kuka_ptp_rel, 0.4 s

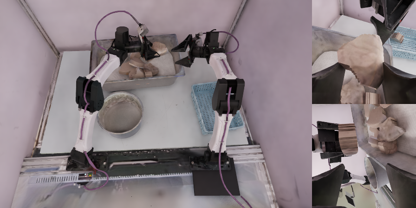R joints 0 125 108 -25 -59 51, 509 -142 231, 38 86 -33, -10 -32 -94, 83. L joints -20 138 124 -1 55 1, 539 -38 237, 24 -96 -13, -95 -26 19, 64. Camera -158 -29 966, 46 -1 -89, -1 -100 1

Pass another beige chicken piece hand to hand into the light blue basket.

R: PTP_REL {A1 0.79, A2 3.85, A3 3.97, A4 1.67, A5 -3.22, A6 5.10}
R: GRIP(83.5)
L: PTP_REL {A1 0.00, A2 1.51, A3 1.51, A4 1.92, A5 2.50, A6 -1.45}
L: GRIP(52.8)
